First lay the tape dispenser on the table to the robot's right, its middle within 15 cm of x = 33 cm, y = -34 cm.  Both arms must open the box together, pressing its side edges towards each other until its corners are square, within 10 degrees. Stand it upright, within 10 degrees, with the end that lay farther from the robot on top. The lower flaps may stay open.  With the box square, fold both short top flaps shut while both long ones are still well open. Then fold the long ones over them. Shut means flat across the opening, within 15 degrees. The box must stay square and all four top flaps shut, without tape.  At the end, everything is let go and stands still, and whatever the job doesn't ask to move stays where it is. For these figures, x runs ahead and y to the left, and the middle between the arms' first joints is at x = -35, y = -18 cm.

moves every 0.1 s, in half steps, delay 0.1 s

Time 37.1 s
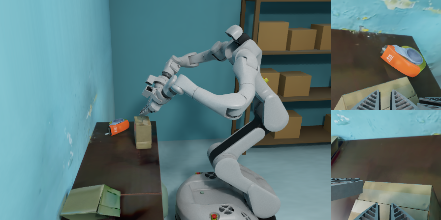C520 R467658696454566440459544580018e548617817 L463656679443566549524456586018e577604587

R502438565503494503527 L540458448496492499527
R503442566503496503520 L540460448496490499520
R500462540502498501510 L528486468497494497510e531480492
R499484513e503496503 L514510491e506506500
R501492498e498508496 L509510505
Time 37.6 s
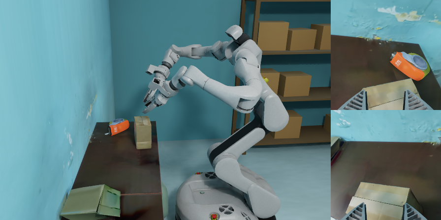C520 R468646709455566440456542579048e552605826 L469645668439566544518458589048e588594583

R507504498 L506506502
R504500498 L507506501
L507506501
L504502501
hold
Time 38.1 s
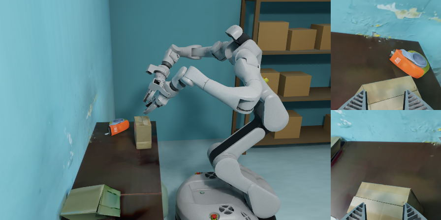C520 R468647708456567440456542579048e552606825 L470646669440567544518457589048e588595583

hold
hold
hold
hold
hold
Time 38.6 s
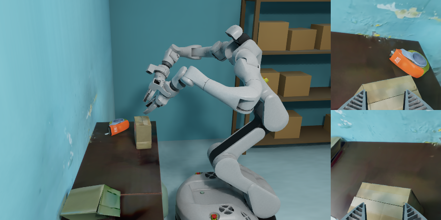C520 R468646708456566440456542579048e552606825 L470646668440567544518457589048e588595583

hold
hold
hold
hold
hold
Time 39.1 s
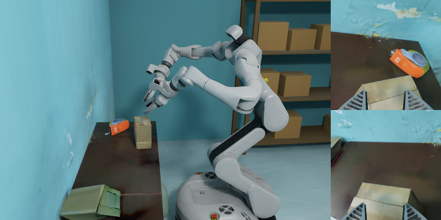C520 R468646708456566440456542579048e552606825 L470646668440567544518457589048e588595583

hold
hold
hold
hold
hold
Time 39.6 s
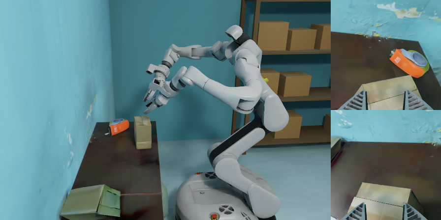C520 R468646708456566440456542579048e552606825 L470646668440567544518457589048e588595583

done
